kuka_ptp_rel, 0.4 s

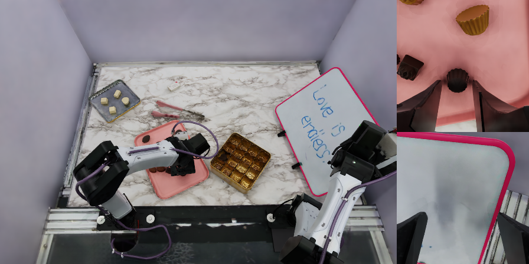R joints -35 40 47 -42 31 21, 138 -490 219, 28 -82 -50, -95 -32 0, 88. L joints -54 90 50 -40 -18 -60, 179 103 24, 33 6 -94, 15 -99 -1, 39. Camera -176 45 953, 50 0 -87, -1 -100 0

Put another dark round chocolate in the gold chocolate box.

L: PTP_REL {A1 0.13, A2 -0.27, A3 0.60, A4 -0.81, A5 0.02, A6 0.14}
L: GRIP(13.7)
